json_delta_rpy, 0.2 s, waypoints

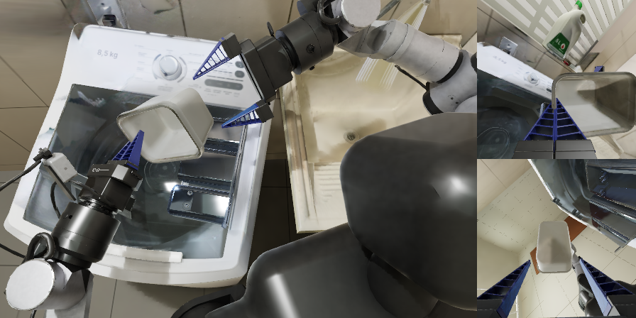R 376 105 524, -10 96 -27, -61 -27 -74, 103. L 380 252 476, 80 -60 3, -49 -62 62, 2. Camera 65 175 988, 37 -15 -92, -34 -94 2

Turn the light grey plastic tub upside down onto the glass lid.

{"right": {"position": {"x": 0.1, "y": 0.0, "z": 0.1}, "grip": 1.00}, "left": {"position": {"x": -0.2, "y": -1.9, "z": 1.3}, "rotation": {"roll": 0.0, "pitch": -0.4, "yaw": -0.3}, "grip": 0.00}}
